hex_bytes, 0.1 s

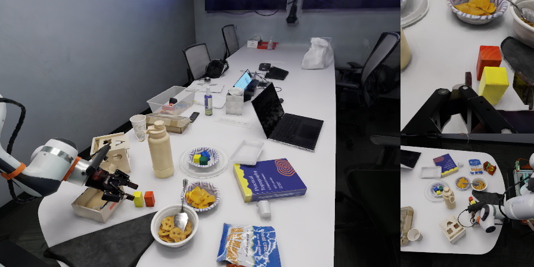R -276 612 583, 85 53 -1, 1 -3 -100, 54. Camera 677, -2 53 85, 100 4 0

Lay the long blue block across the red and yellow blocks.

8798057327E77CB865624
